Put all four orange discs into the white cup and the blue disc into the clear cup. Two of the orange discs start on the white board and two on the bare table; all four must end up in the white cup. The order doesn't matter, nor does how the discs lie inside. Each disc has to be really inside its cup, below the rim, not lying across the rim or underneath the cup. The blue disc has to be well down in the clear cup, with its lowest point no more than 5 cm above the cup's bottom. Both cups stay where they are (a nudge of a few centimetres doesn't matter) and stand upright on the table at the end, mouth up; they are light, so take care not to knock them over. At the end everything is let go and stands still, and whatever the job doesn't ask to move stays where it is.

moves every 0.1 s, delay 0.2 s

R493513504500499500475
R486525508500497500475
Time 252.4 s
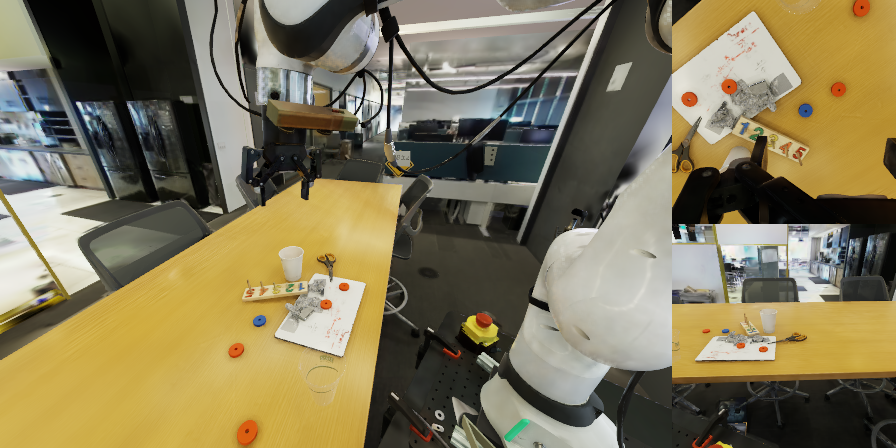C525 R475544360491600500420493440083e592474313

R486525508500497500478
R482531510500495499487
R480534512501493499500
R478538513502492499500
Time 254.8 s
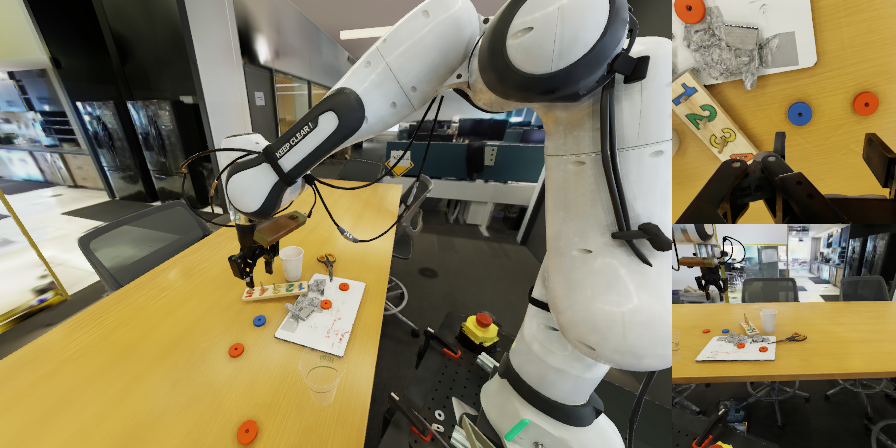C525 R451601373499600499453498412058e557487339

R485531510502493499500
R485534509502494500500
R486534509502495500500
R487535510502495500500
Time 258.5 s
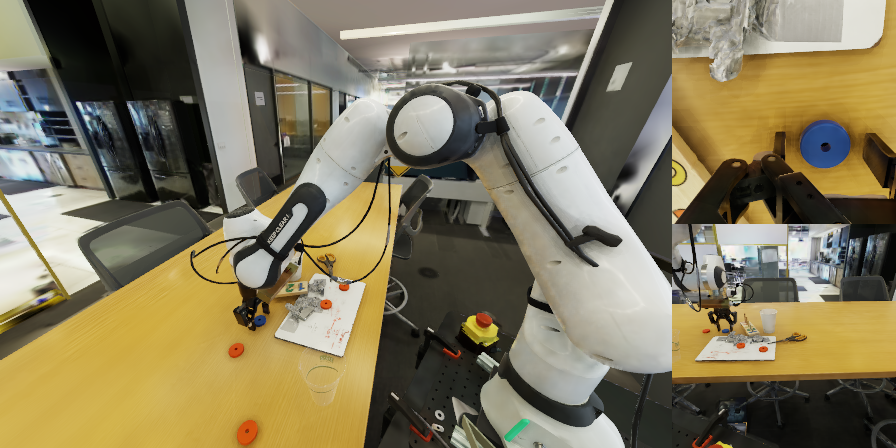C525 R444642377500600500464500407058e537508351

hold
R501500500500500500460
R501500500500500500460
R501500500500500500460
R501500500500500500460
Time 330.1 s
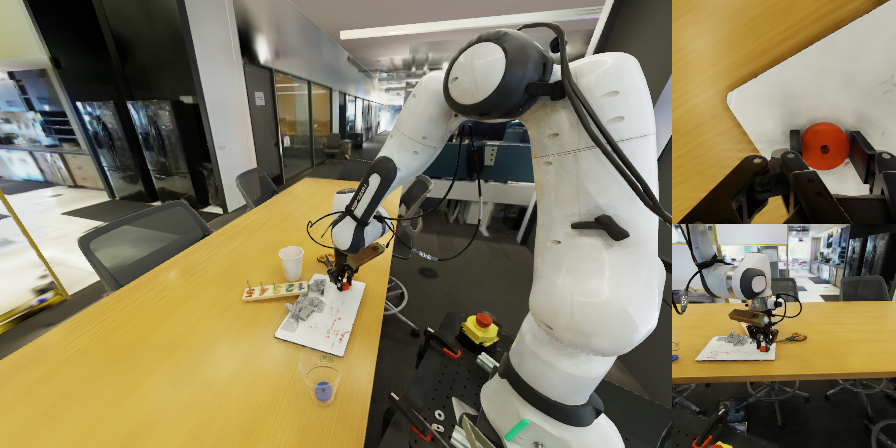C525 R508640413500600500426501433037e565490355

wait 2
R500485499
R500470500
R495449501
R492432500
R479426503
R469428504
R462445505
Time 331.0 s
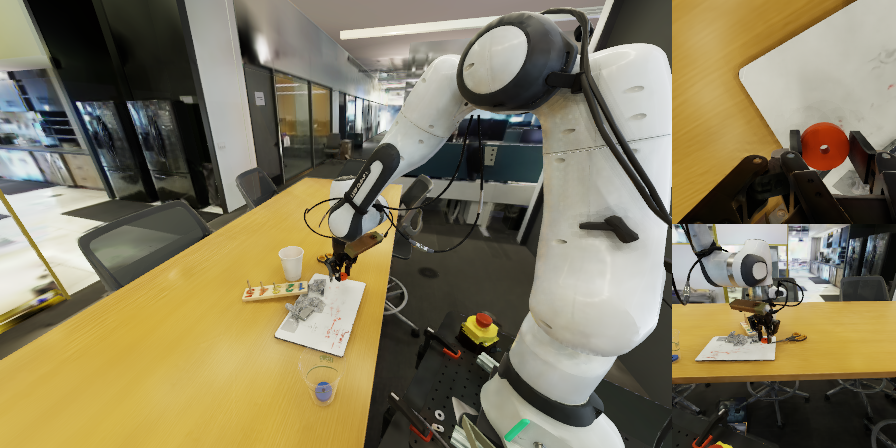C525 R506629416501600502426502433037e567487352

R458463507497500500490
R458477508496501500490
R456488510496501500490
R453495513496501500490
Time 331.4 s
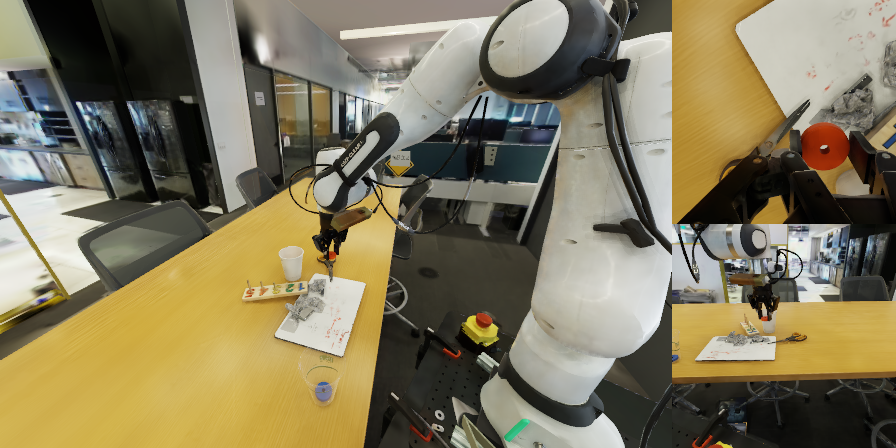C525 R496611420500600504426503432037e569484347

R451499515496500500490
R450502516496500500490
R452504516497500500490
R456504515497500499490
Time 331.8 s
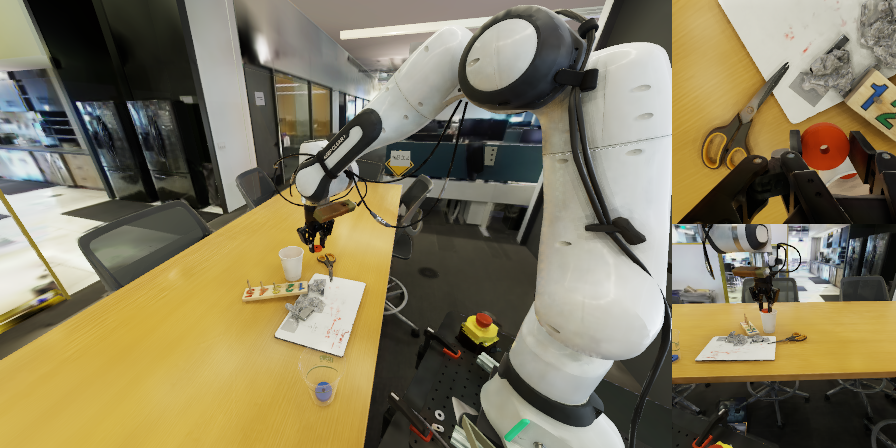C525 R481607424500600503426502433037e563489351

R463504513497500499490
R469503512
R475502510
R480502508
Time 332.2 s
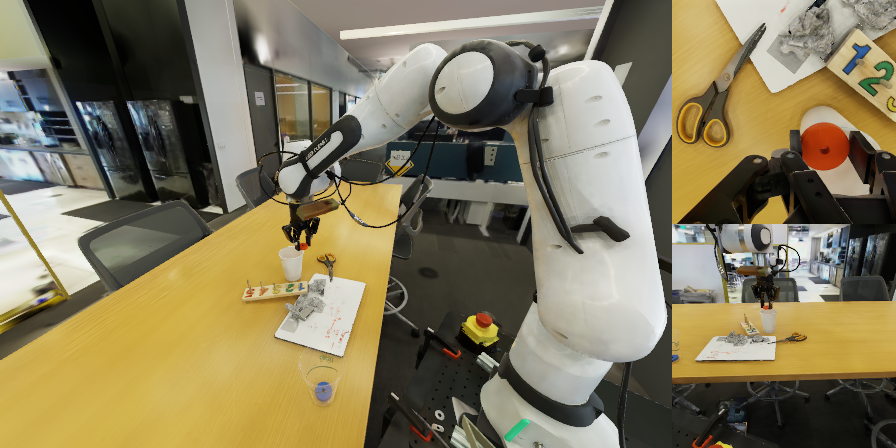C525 R470608428499600502426501433037e557495356

R483501506
R486501504
R487500503
R489500503
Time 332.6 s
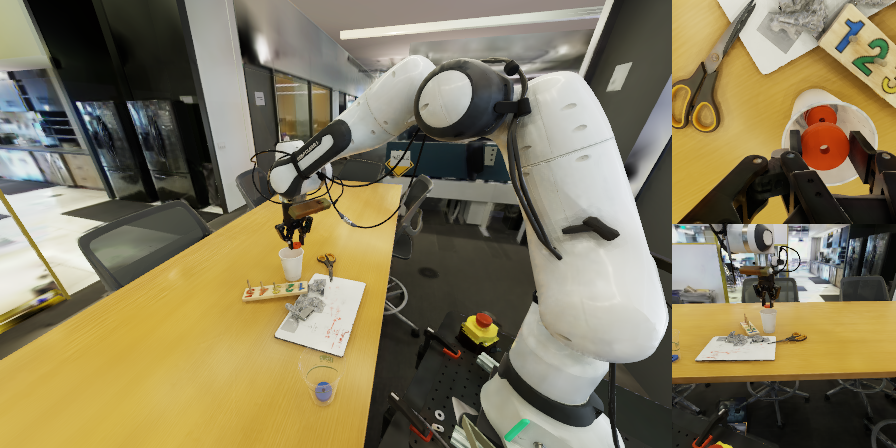C525 R465608430499600501426501433037e553499359

R489500502
R490500502
R493501501
R496501500
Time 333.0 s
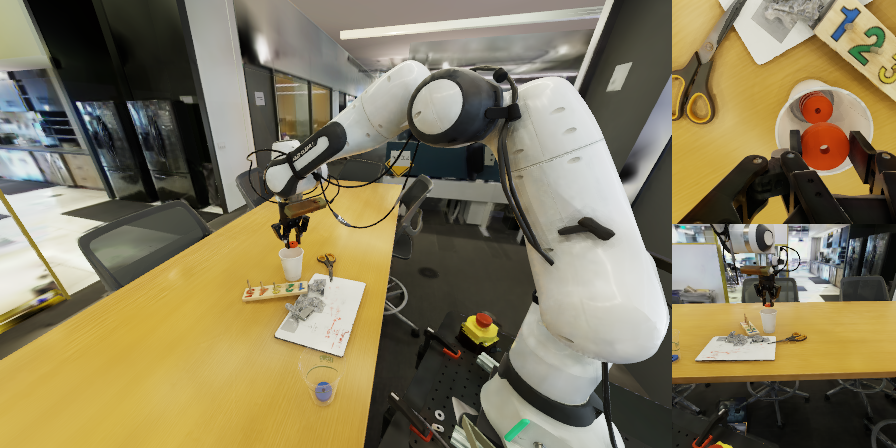C525 R462608431499600501426501433037e551501360

R498501499
R499500498
R499499498
R500499497
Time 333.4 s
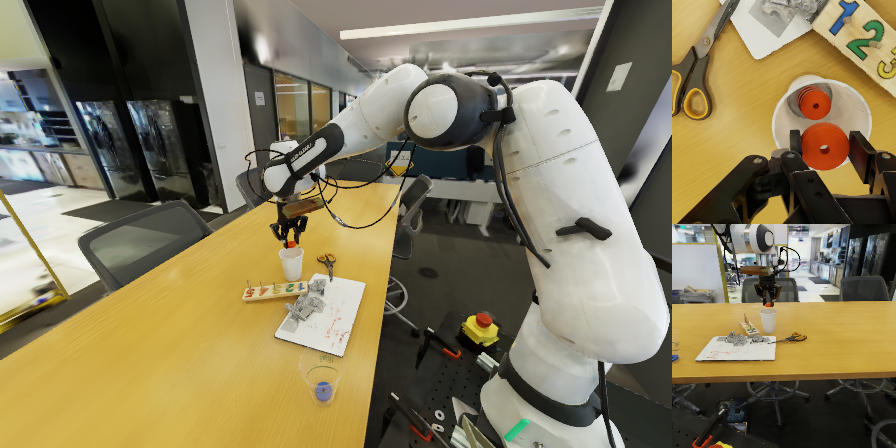C525 R461609432499600501426500433037e551502361

R499499498
hold
hold
hold
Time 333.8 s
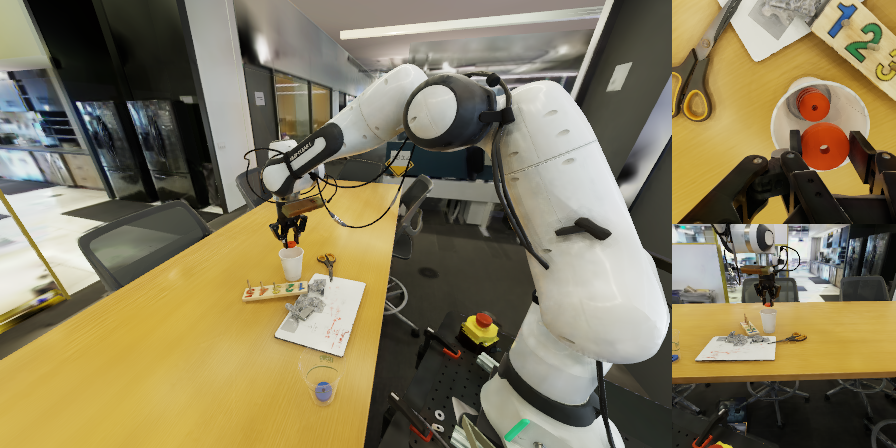C525 R461608431500600500426501433037e550503361

hold
hold
hold
hold
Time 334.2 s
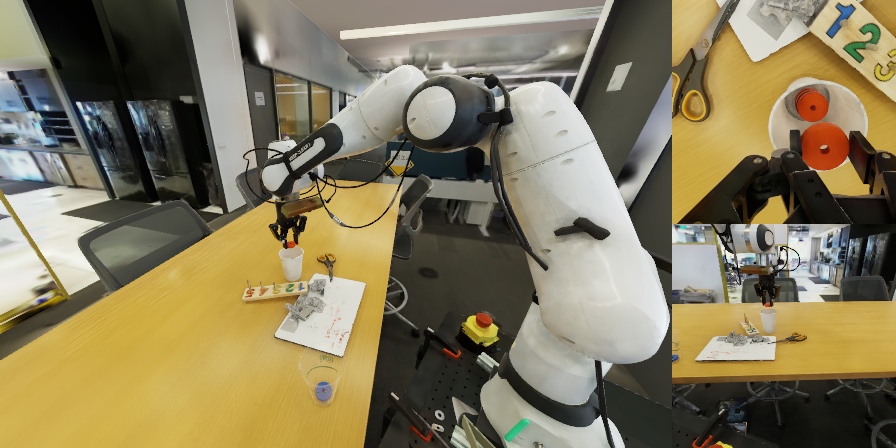C525 R460609431501600500426500433037e550503361

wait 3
R500511499
R500522500
R500533500
R499540501
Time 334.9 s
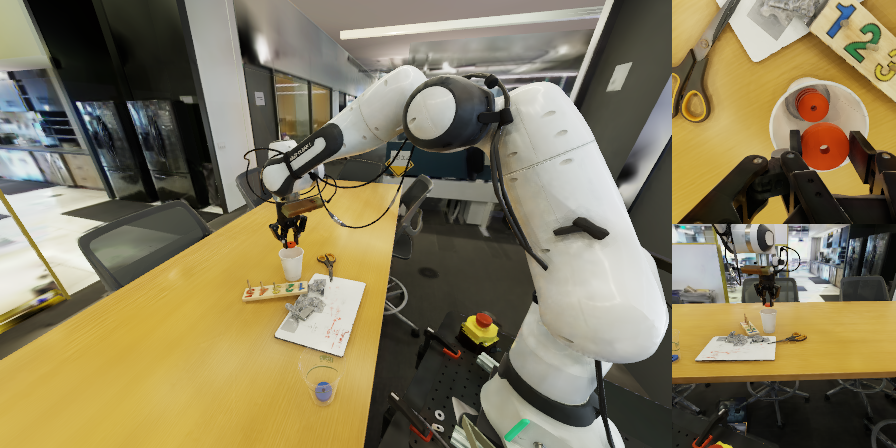C525 R461609431501600500426500433037e550504362

R498537502
R498532502
R499521502
R499513502
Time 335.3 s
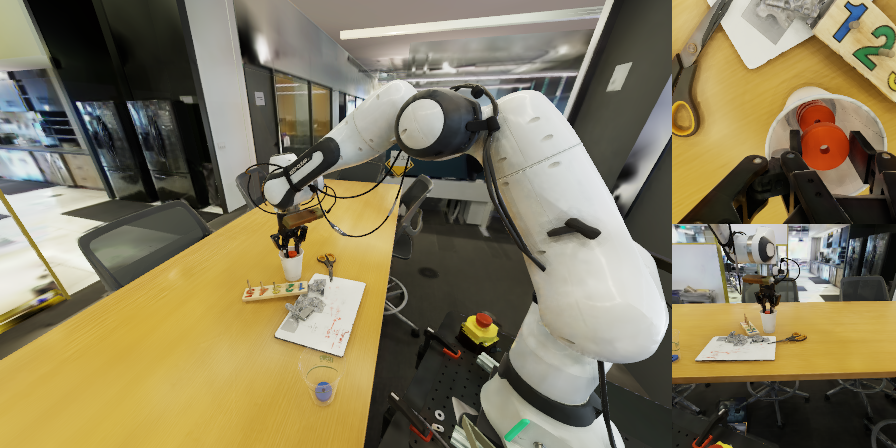C525 R461621431502600498426500432037e548508364

R500506503
R500502503
R500501503502501501514
R500501502
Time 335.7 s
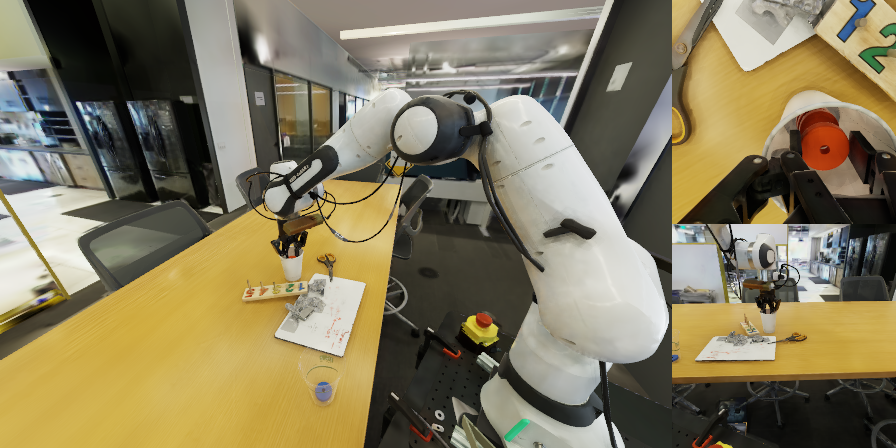C525 R461624431502600498426500432037e547509365

R500501502
R501501502502500501496
R502501501502500501490
R502501500501500500490
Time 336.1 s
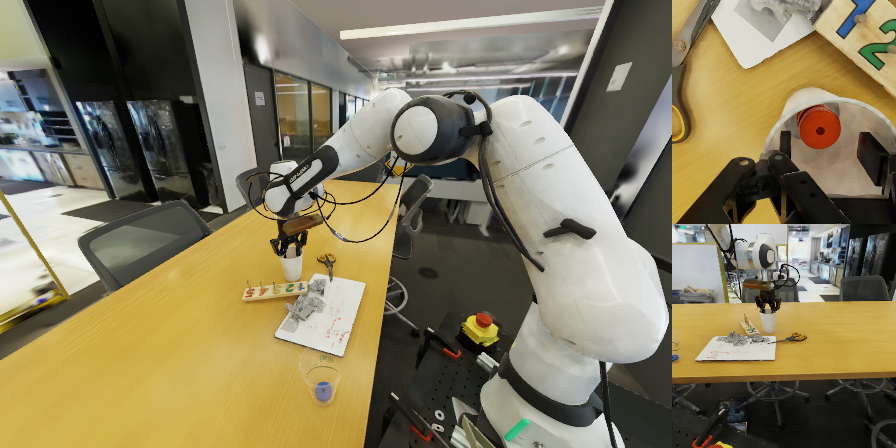C525 R460624431501600499426500433050e547509365

R502500498
R501498498
R501497499
R501497499
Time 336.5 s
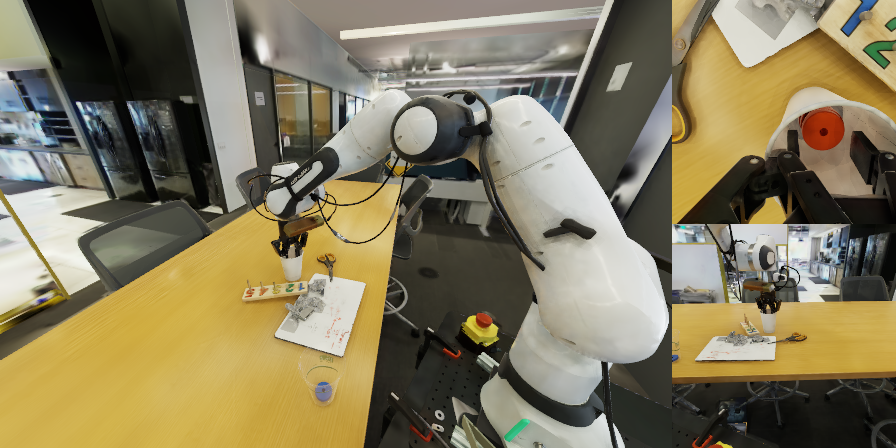C525 R460625432500600500426500433040e547509365

R501497499
R501498499
hold
hold
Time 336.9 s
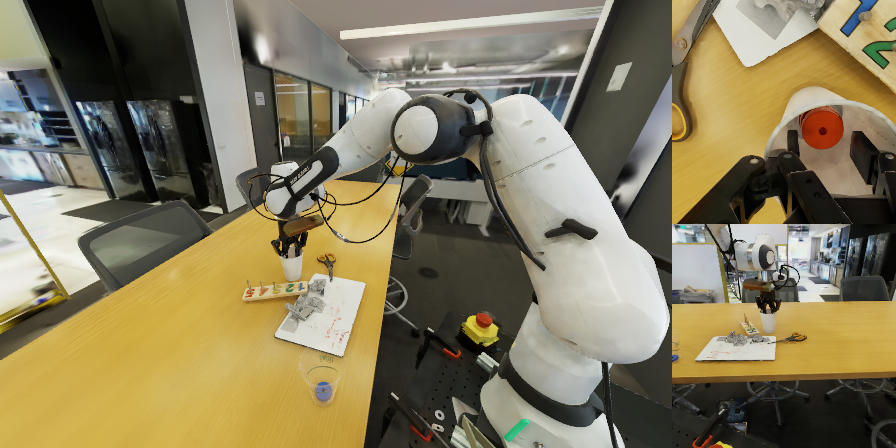C525 R460624432500600500426500433040e547509364

R500492499
R500483499
R500465499
R501450498
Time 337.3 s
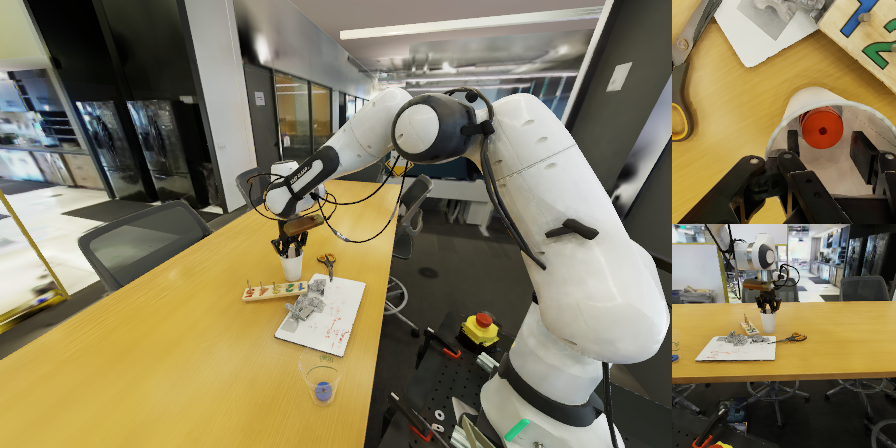C525 R460623432500600501426501433040e547508364

R502438497499500499540
R501431496498500499540
R499436496498500500540
R498443495497500500532
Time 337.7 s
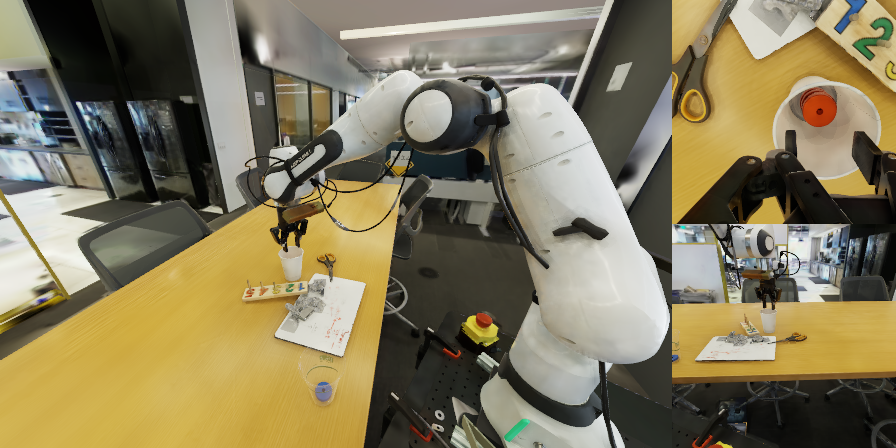C525 R461610433500600502426502433047e550503361

R496465495496500500523
R495483495496500501515
R494497496496499501506
R494503496496499501500
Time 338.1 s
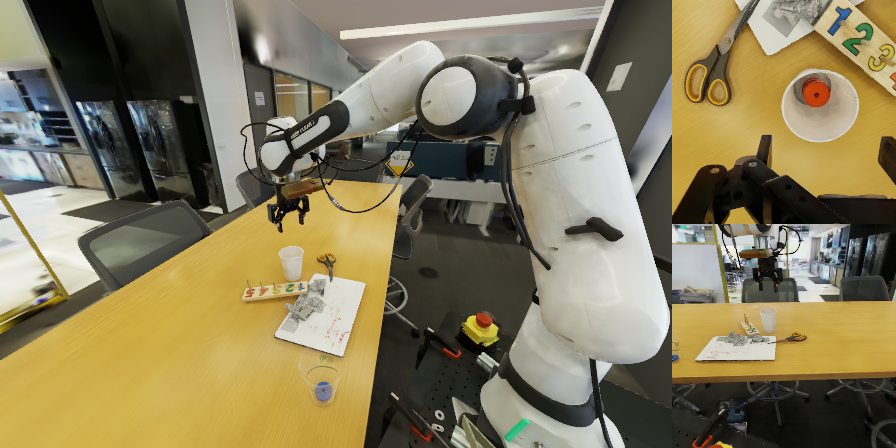C525 R462593433501600504426503433080e553498357

R494504496496499501500
R494504496496499501500
R494503497496499501500
R495502500497499501500
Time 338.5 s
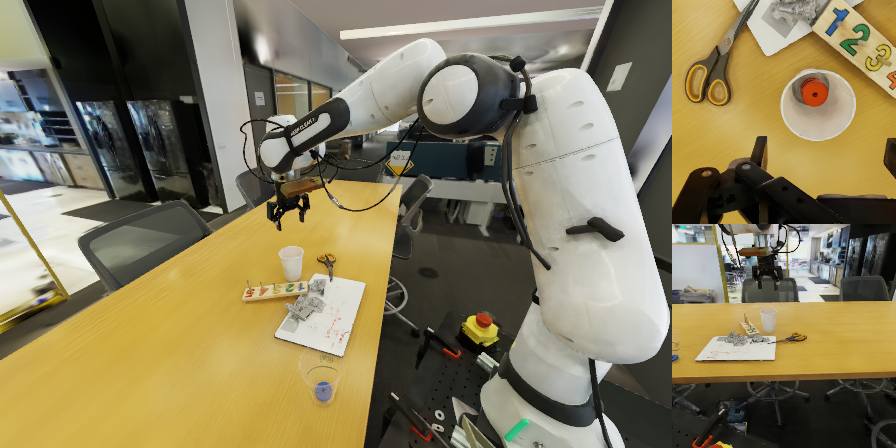C525 R462592432501600503425503434083e554497357

R496500502
R498500503
R499499503
R500499501
